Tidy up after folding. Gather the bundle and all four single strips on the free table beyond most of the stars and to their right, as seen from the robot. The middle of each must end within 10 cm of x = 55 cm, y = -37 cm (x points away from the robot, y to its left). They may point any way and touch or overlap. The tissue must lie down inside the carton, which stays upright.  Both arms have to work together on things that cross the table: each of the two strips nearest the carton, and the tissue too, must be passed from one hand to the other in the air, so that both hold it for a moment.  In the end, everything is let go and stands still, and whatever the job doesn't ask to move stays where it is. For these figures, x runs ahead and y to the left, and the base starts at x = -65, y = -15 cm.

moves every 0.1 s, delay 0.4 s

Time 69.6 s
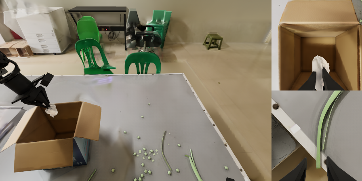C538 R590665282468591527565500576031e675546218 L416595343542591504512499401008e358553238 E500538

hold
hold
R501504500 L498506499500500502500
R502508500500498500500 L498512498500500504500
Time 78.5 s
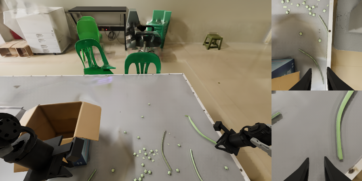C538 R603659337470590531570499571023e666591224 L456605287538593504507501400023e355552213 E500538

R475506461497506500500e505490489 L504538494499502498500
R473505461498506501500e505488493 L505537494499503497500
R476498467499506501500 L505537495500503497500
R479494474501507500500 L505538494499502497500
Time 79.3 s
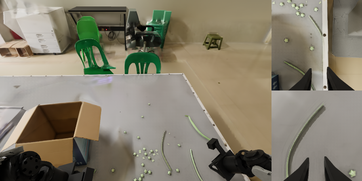C538 R586656314479590537584497554023e669587215 L461633282545589502502501400023e355557215 E500538

R496509497 L504523495
R497510498e500500504 L503520496499501498500
R499511498e501496506 L503522498500502498500
R503507504 L503523497
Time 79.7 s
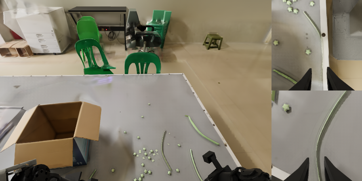C538 R578660302480591536587500549023e668587213 L463645281547588501499501400023e355560218 E500538

R503500509 L502516496
R502501504 L501511498
Re502493505 L501511499
Re503491507 L501512499e502510500
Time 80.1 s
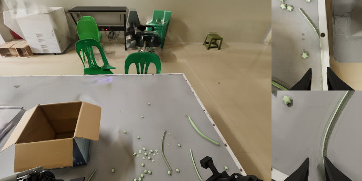C538 R576665299480591535588501548023e668588213 L463654280549587500498501400023e356563220 E500538

R503497504 L501511498e502510499
R502497504 L501512496e501509498
R500502499 L501513493
R499502497 L501514492
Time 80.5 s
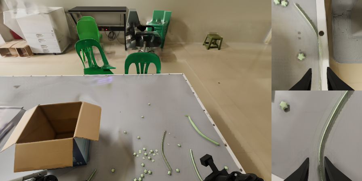C538 R576665301480591536588500548023e668588214 L464659279550587499497501400023e356565222 E500538

L501511495
Re502493505 L500507500
Re502493505 L500504500
R501498503
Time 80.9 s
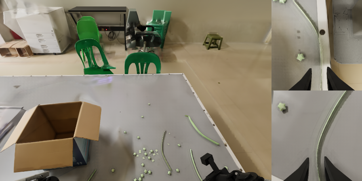C538 R577664302481591538588499548023e669586216 L464662278550587499497500400023e357568222 E500538

R501497504
R499501498
R500502497
hold
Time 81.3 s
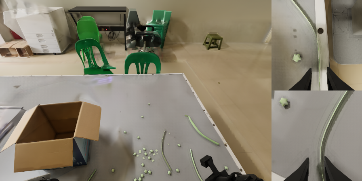C538 R576665301480591537588500548023e669585217 L464664279550587499497500400023e357569223 E500538

hold
hold
hold
R500504500
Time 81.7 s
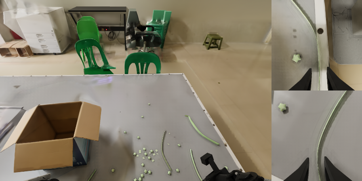C538 R577664302480591537588500547023e669585217 L464664279550587499497500400023e357569223 E500538

R500508500
R500514500
R500518500
R499515499
R499511499
R499506499500499501477e500499503
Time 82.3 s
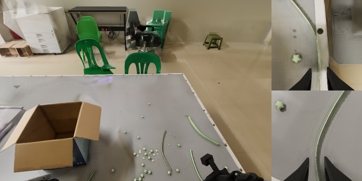C538 R577666302481591537588499547023e669585217 L464664279550587499497501400023e357569223 E500538

R498504498500499501477e501498503
R500501500500500500488
R503501502
hold
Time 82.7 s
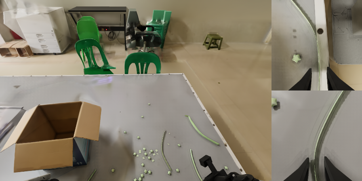C538 R577670302481591538588499548018e668588217 L464664279550587499497501400023e357569223 E500538

hold
R502493501
R502485502
R502478501
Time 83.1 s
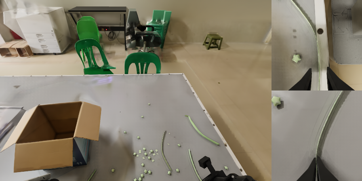C538 R576671302480590538588500548002e668587217 L464664279550587499497501400023e357569223 E500538

R500472502
R500481502
R500492501
hold
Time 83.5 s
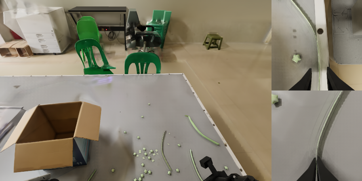C538 R577668301480591537588500547002e669585217 L464664279550587499497501400023e357569223 E500538

hold
hold
hold
R501499507500499500499
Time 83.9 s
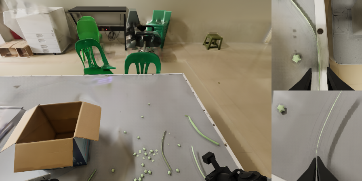C538 R578663303480590538588499548002e670582218 L464664279550587499497501400023e357569223 E500538

R504500514500498500499
R507501526500497500499
R511501534500497500499
R512499539501497500499
R512498540501497500499
R512499539501497500499e495505519
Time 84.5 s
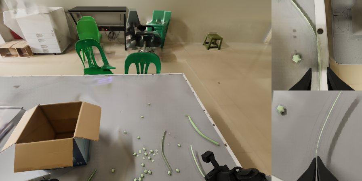C538 R578663305479591536587500550002e670583219 L464664279550587499497501400023e357569223 E500538

R511499540501497500499e495503521
R512497542501496500499
R515496547502496500499
R514498545502497500499
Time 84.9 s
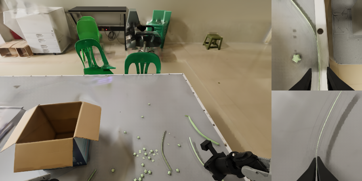C538 R583664320477591535584500554002e667587224 L464664279550587499497501400023e357569223 E500538

R511498540501497500499
R510500537500497500499e493499526
R510500538500497500499e494497527
R512497542501496500499e493496529
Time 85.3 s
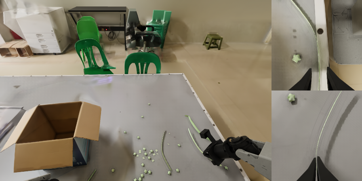C538 R588664333475591534581500559002e665589230 L464664279550587499497501400023e357569223 E500538

R515495549502496500499e491498530
R511502539502498500499
R506509526
R501515509
